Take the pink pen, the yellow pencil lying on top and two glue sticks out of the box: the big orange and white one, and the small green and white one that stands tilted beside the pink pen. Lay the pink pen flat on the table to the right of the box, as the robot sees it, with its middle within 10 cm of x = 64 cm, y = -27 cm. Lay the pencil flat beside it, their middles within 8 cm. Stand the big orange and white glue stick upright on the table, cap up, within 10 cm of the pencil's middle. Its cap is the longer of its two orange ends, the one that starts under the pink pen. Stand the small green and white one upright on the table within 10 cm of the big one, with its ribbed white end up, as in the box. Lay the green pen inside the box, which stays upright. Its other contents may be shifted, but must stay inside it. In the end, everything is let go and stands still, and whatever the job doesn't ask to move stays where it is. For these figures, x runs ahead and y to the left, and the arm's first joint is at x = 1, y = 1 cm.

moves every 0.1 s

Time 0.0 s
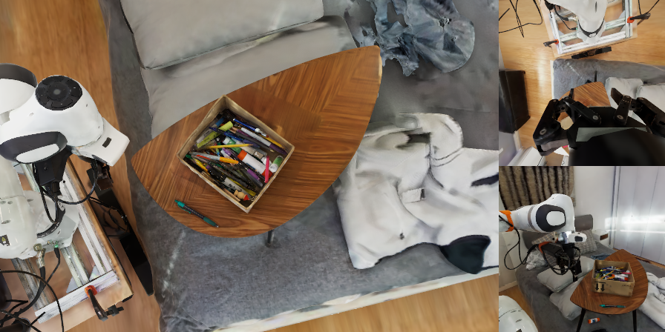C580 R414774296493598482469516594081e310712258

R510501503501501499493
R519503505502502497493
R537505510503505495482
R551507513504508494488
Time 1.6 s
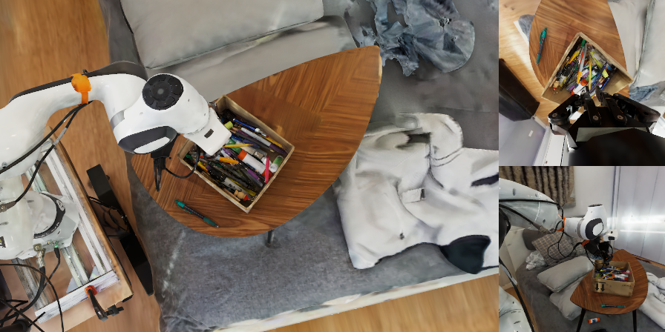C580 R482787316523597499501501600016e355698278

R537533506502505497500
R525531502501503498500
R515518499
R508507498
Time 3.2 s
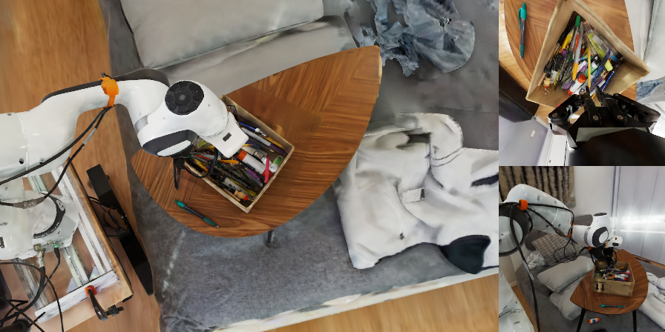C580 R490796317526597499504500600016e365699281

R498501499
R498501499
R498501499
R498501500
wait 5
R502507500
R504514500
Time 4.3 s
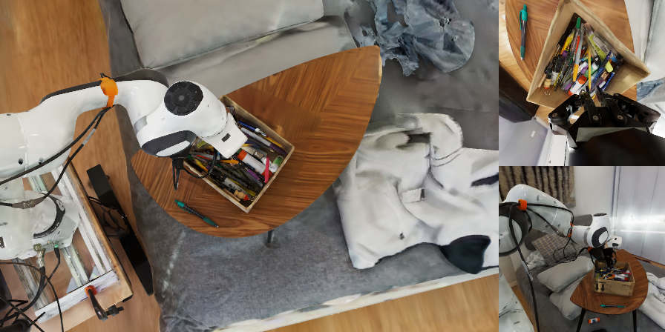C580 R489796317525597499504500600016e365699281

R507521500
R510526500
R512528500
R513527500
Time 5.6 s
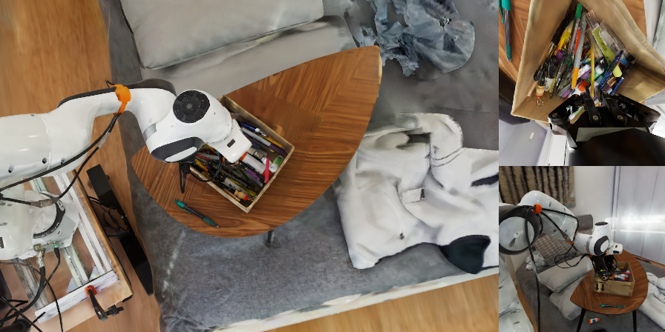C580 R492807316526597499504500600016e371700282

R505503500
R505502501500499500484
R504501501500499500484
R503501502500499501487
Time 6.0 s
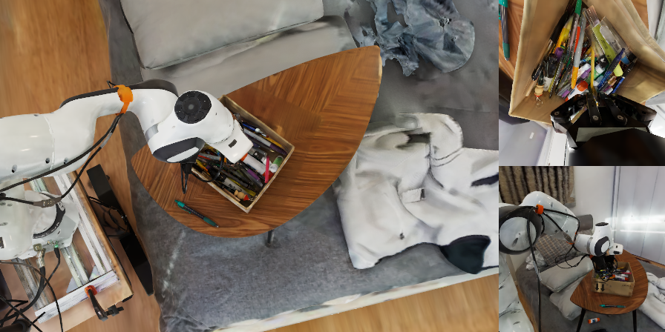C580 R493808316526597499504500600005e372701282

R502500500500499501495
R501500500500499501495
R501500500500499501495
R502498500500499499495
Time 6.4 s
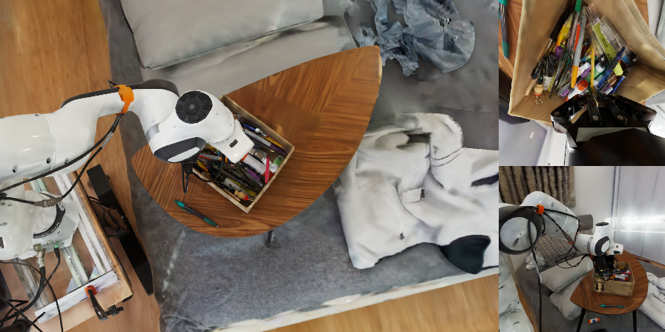C580 R493808316526597499504500600005e372701282

R503495500500499498495
R506494500500500497495
R508492500500499496495
R510492500500499497495
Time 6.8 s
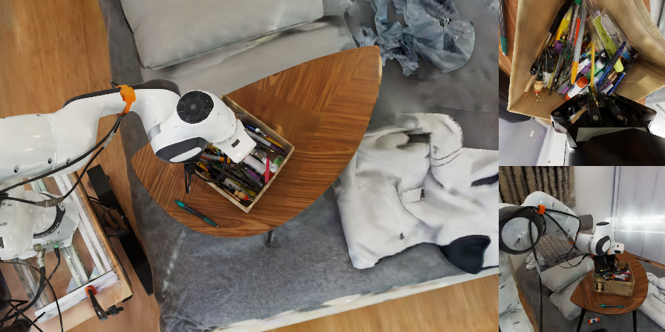C580 R495807316527596499504500600005e373701283

R511492500
R509494500
R505495500
R501497500
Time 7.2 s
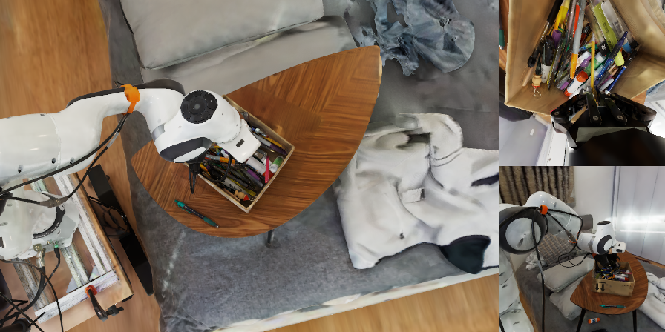C580 R498806316529596500504499600005e374701283

R498497500
R498497500
R497497500
R497497500
R497498499
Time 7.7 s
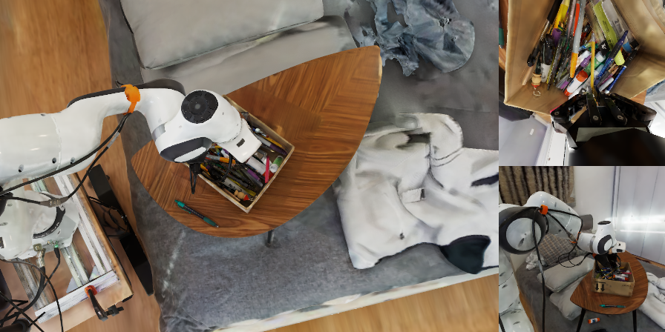C580 R499806316529596500504499600005e374701283

R497498500
R497498500
R497498500
R497498500
R497498500
R497499500
R497499500
R497499500
R497500500
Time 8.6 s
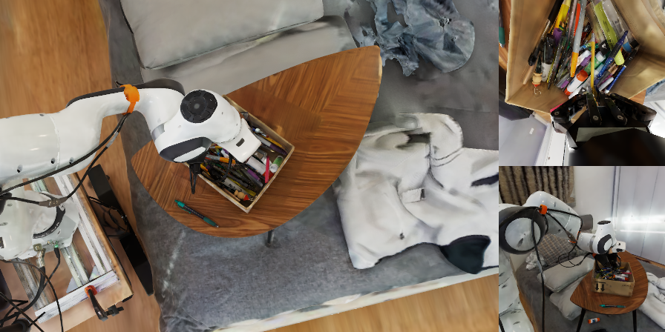C580 R499805316529596499503500600005e374701283

R497500500
R498500500
hold
hold
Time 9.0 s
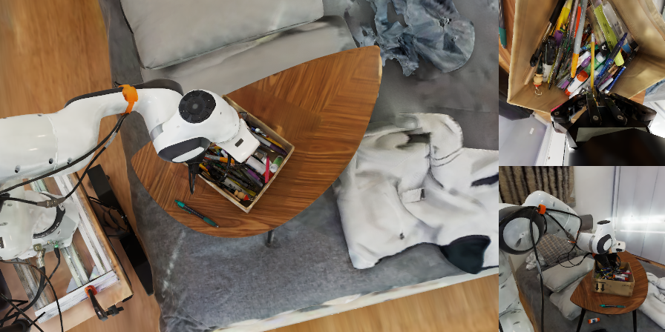C580 R498805316529596499503500600005e373701283

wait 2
R508499500
R517496500
R527491499
R536486499
R538471498500501507495
R536460498501501513495
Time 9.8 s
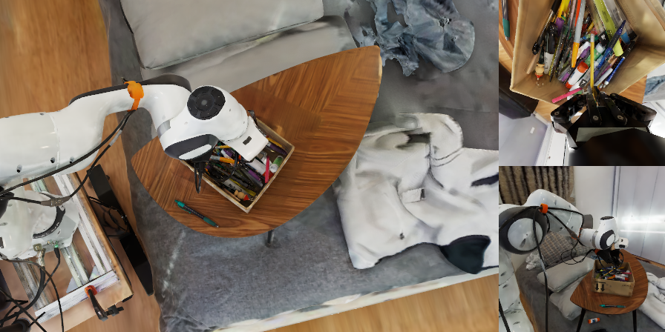C580 R502800316528596499503501600005e375702283

R535456493502509516495
R535458489503517516495
R535474482503526513495
R534489479503534510495
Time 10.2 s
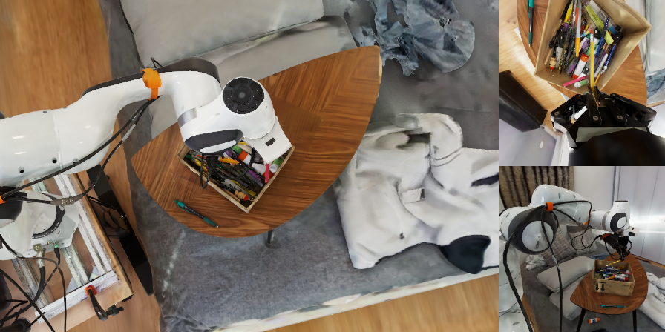C580 R508784311513599497520501598005e383704284

R533501477503539508495
R531507476502541507495
R529507475502542506495
R528505474502543506495
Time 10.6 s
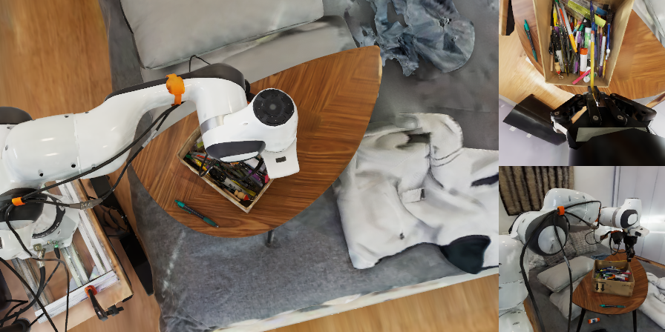C580 R513784302504600494556502582005e392709284

R527504474502543506495
R527503474502543506495
R528504474502543506495
R528505475501543505495
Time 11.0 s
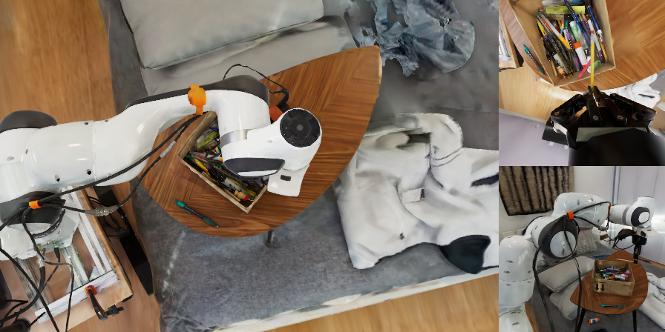C580 R517782293497600495585506552005e400714284

R528506475501543505495
R527506475501543505495
R527510475501543506495
R527514474501542506495
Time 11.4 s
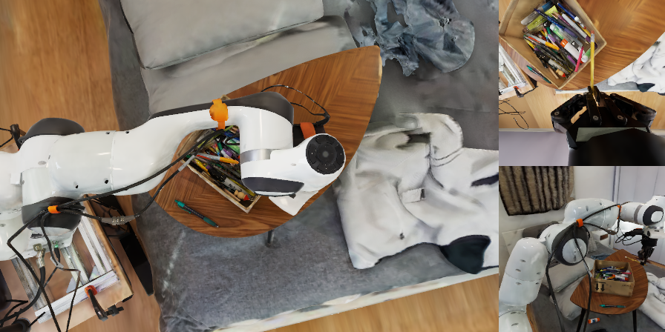C580 R521782285490599498599510511005e408721282

R526536478501537505495
R525556482501531504495
R519573491500521503495
R515581497500512501495
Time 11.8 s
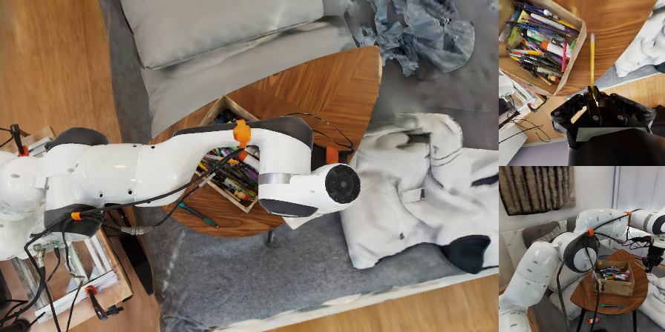C580 R525795278485599502598515484005e416728281

R511576502500507500495
R505568504501504499495
R502556504501503499495
R501548504501503499495
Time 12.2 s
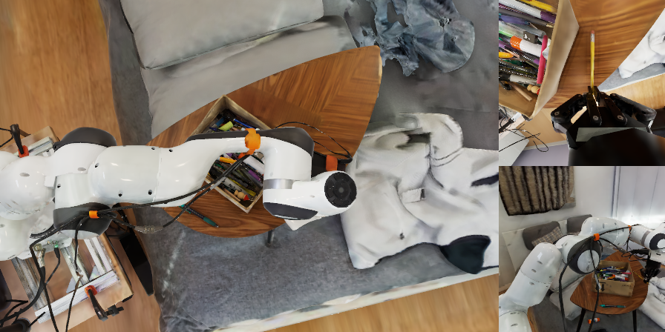C580 R527813278485599501597515481005e418731281

R501537503501503499495
R502530503501503498495
R503521503501503498495
R504515503501502498495
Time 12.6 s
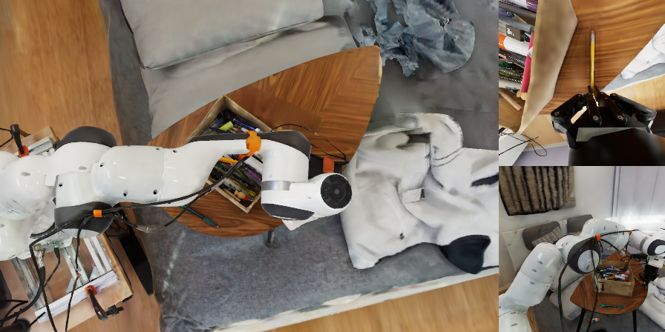C580 R526819278485599501597515481005e418731282

R504511503501502499495
R504509503501502499495
R504509502501502499495
R504509502501502499495
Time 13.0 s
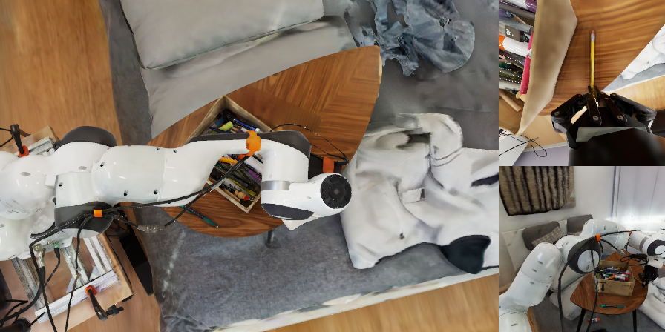C580 R526820279485599502597515481005e418731282

R504509501501502499514
R503508500501502499513
R502506500500501499512
R501503499
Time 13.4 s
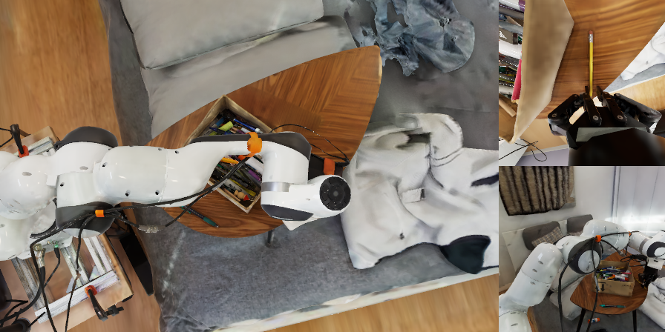C580 R527821279486599503597514479018e418732282

R500502499
R499502500
R499502500
R499502500
R499502500
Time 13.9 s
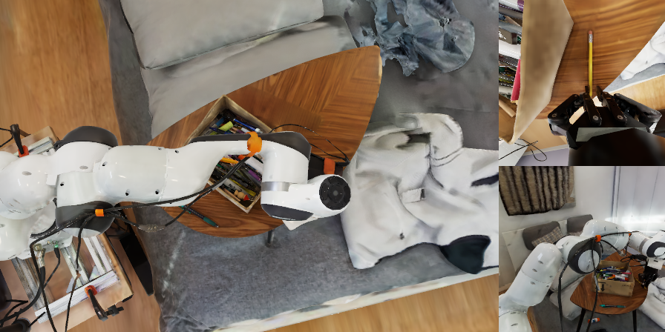C580 R527821279486599503597514479018e418732282

R499502500
R499502500
R499502500
R499502500
R499502500
R499502500
R499502500
R499502500
R499502500
R499502500
R500492499
R501481499
R501463499
R502445500
R492431503502495496500
R483424506504490491500
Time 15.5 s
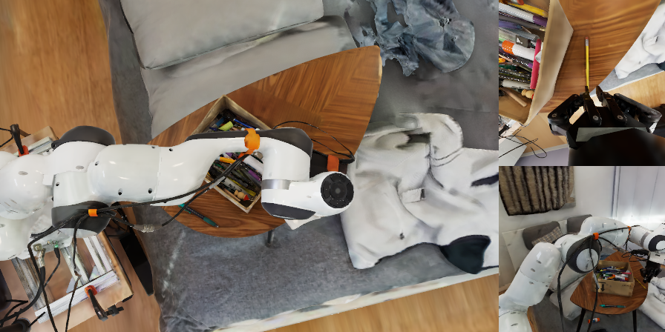C580 R529810279490599503598510480018e415728282

R467429510506483484500
R455437512508477479500
R443450515509473475500
R430463518509472475500
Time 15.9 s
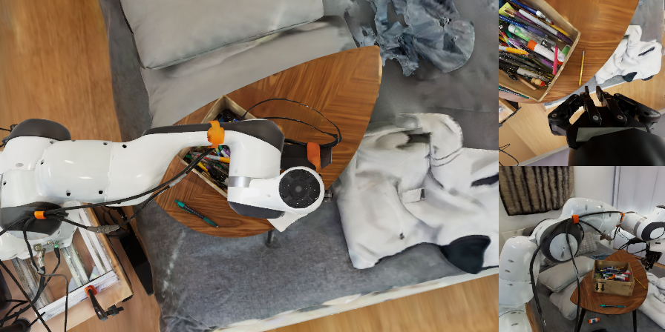C580 R529785282518598510598482500018e398713280

R418489518509472479500
R410517517508473484500
R413540515506475488500
R424543514504478488500
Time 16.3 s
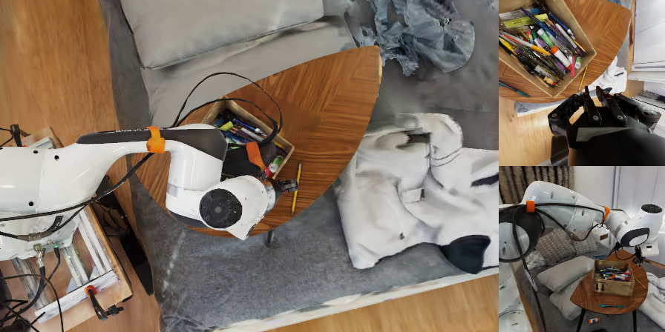C580 R512782286534591525590461520018e374701276

R447533519503479484500
R465518524504479480500
R483512524503484484500
R496511519501489489500
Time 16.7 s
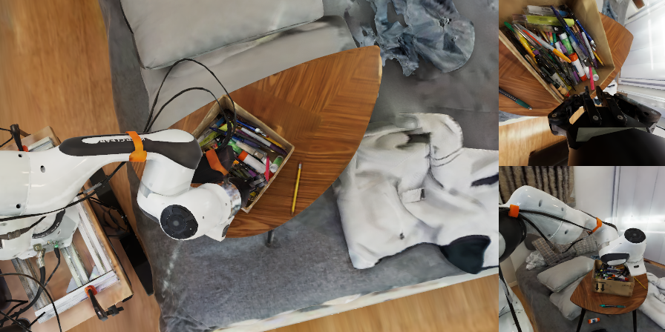C580 R502793292542584535579447530018e364699275

R503503512499493494500
R507496508499495496500
R509491505499496497500
R509489504499496497500
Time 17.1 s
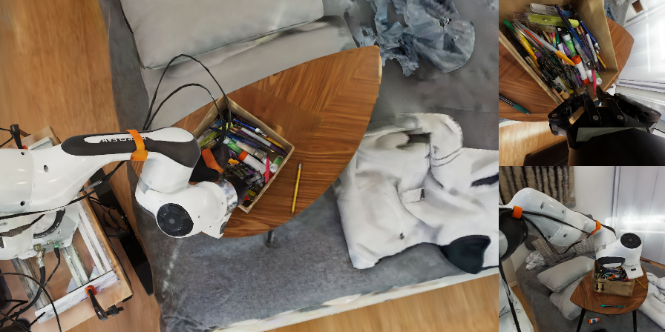C580 R501796294543583536578446532018e365699275

R509489503499496497500
R508489504499496497500
R508489504500497498500
R507491503
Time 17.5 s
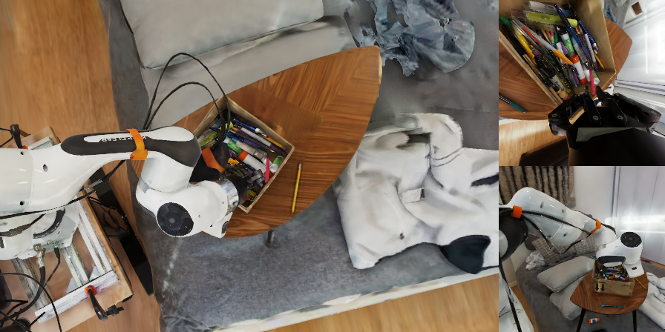C580 R502794294544582536576444534018e365699275

R504495502
R502499502
R500502501
R499503501
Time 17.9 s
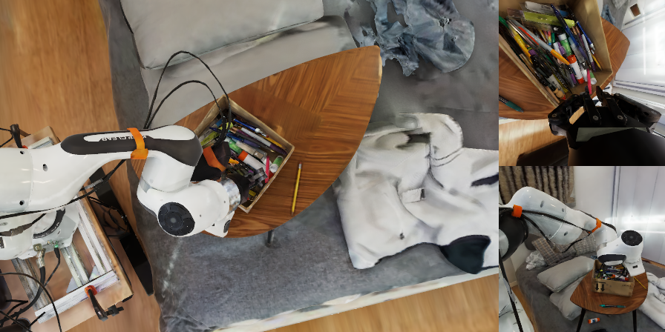C580 R503793295544582537575444534018e365699275

R499502500
hold
hold
hold
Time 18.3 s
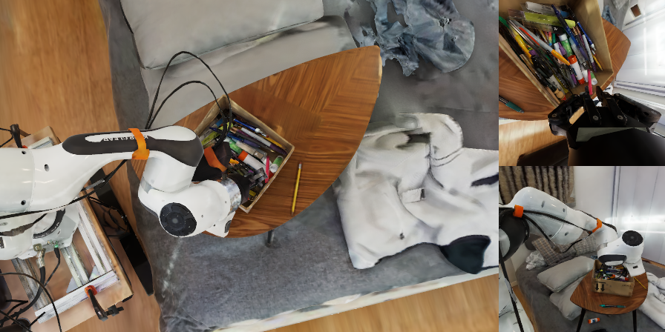C580 R503793295544582537576444534018e366699275

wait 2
R502505502
R505511505
R509517507
R512521509499500499500
R514521510
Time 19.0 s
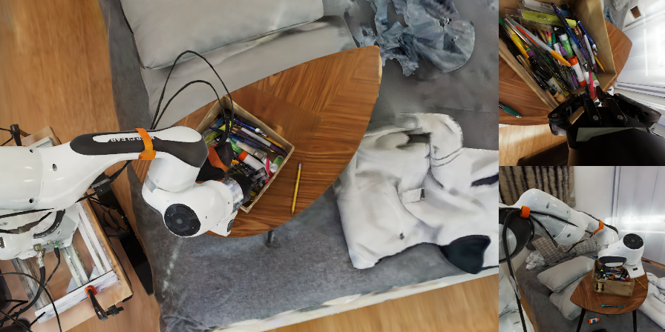C580 R504797296543582538576445534018e368700276

R515520509498501498500
R513516508498502498500
R512513506498502498500
R508510503498501498500
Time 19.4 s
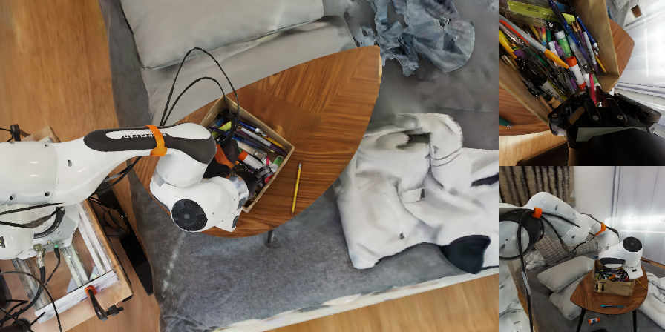C580 R507801299543582538576444534018e373701278

R506506501498501498500
R505504500498501498500
R504502500498501498500
R503502500498501498500
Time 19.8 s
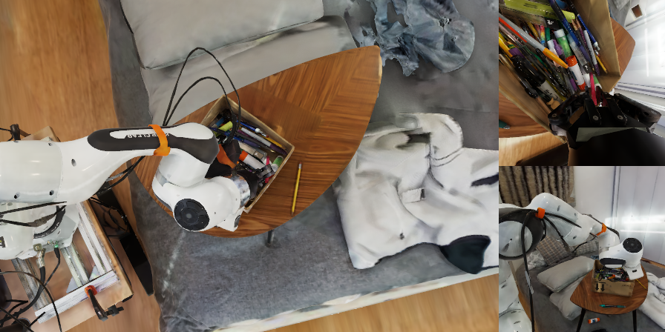C580 R507802299543582538576444534018e374701278

R503501500498501498500
R502501501
hold
R500501500499501499482
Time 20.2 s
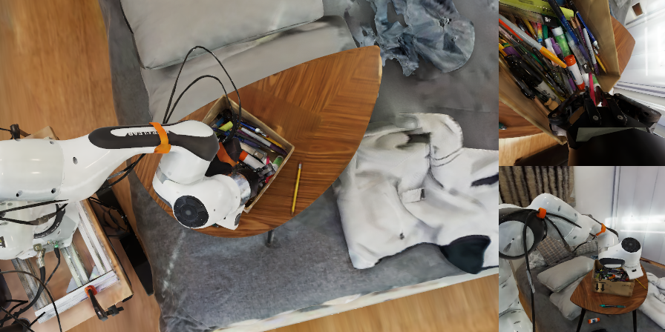C580 R508802299544582537575444535018e374701279

R499501499500501500482
R499501499500501500485
R498501498500501500490
R498501498500501500490
R498501498500501500490
R495496496
R493491494
R490486492
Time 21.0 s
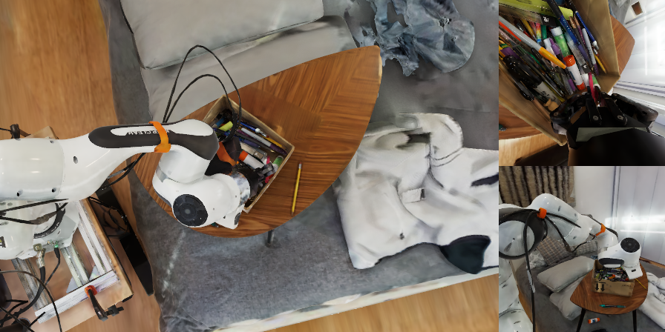C580 R508802299545581537575443534010e374701279

R487481489
R485478488
R483477487
R485482489
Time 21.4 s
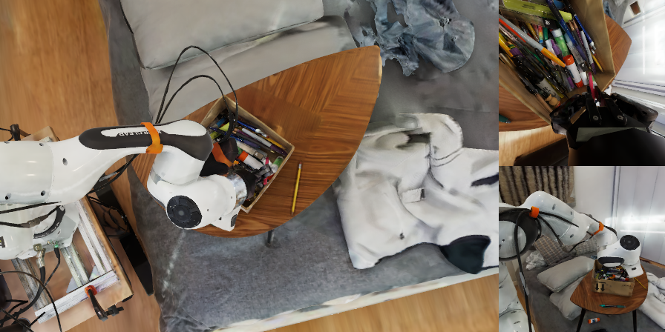C580 R507798297547581536574442534010e371700277

R486488491
R487494496501499503490
R488497499501499504490
R489498500501498504490
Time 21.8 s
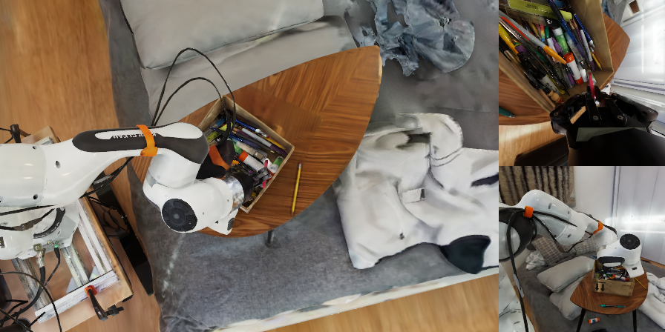C580 R506796296547581535574442534010e369700277

R490497500501499504490
R492496500
R494496500
R496498500
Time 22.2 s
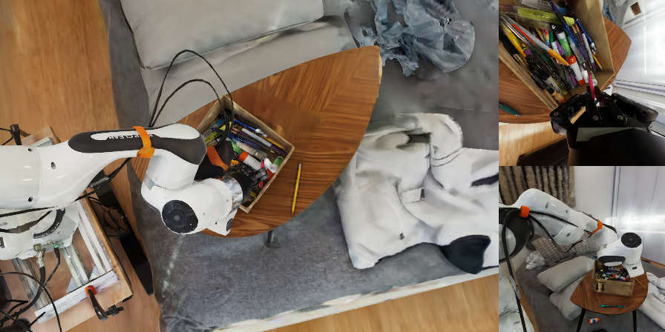C580 R504795296545582536575444534010e367699276

R498500500
hold
hold
hold
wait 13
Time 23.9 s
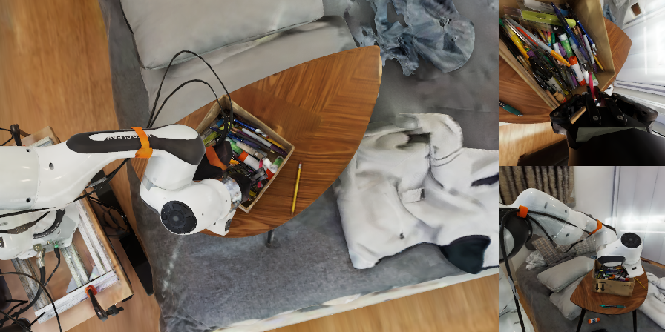C580 R504795296544582537576444534010e367699276

R502499500
R502499500
R502499500
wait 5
R498490499
R496480497
R497466490505502504490
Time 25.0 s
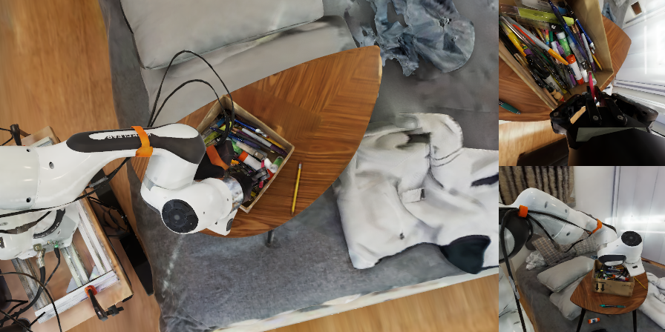C580 R505793295545582536576444534010e367699276

R496456484510503508490
R501461477518505514490
R507469473523507518490
R514483472527509522490
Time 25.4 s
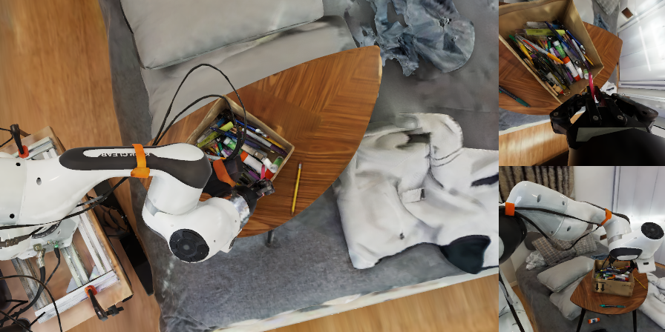C580 R505782288537581546584450521010e368700273

R523495475529510524490
R531507477530510525490
R535515478530510525490
R534534483526508521490
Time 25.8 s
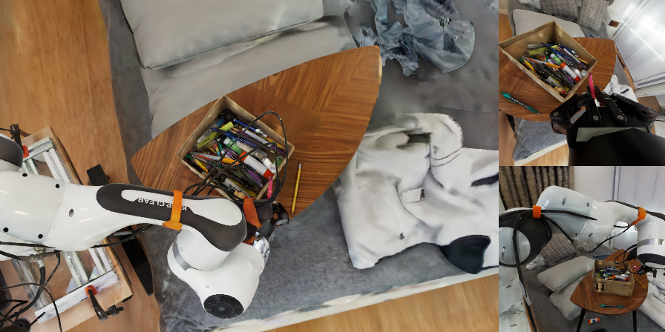C580 R510784279524572565595469498010e383704272

R530550486522507518490
R522562496515504511490
R515566503509501506490
R510556511506499502490
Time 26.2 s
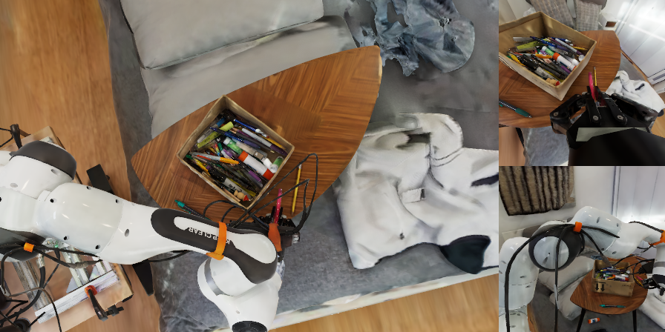C580 R515804275519566573598484489010e400713271

R507545515504499499490
R508533513503499497490
R507527511503500496490
R506518508503500496490
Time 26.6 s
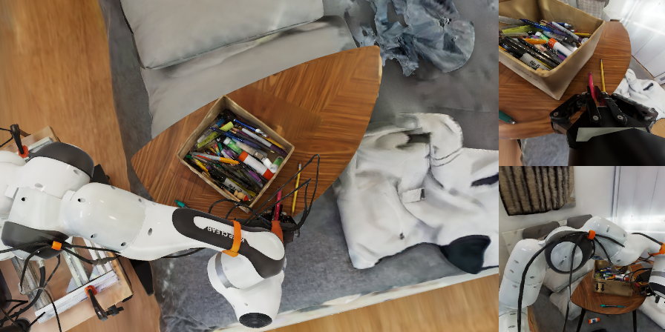C580 R516818278517565574598485491010e406718271

R505512506503500497490
R504505504502501497490
R505499503502501496490
R504499503502500496490
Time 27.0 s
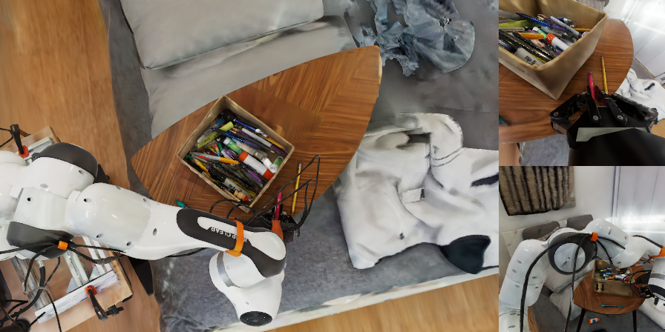C580 R516820278517565574598485490010e408719271

R504499504502500496490
R504499504502500497490
R504499504502501497490
R502499503502501498514
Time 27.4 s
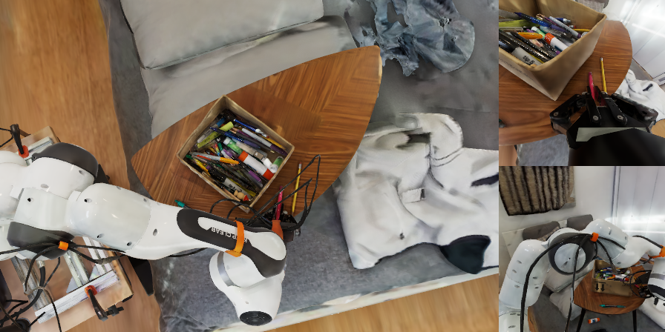C580 R517820279518564574598484490010e408720271

R501499502502500498513
R499499501501500499513
R498500500500500500506
R497500501
